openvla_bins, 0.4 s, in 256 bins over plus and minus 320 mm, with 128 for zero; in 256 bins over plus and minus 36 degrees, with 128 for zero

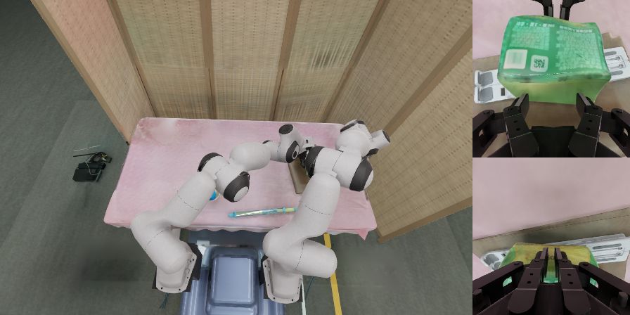R 526 34 1362, -51 40 76, -9 85 -52, 10. L 398 21 1367, 51 47 72, -5 85 -53, 60. Camera 1248, 1 -52 -85

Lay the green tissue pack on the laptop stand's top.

131 129 129 128 128 128 31 125 128 129 128 128 128 179
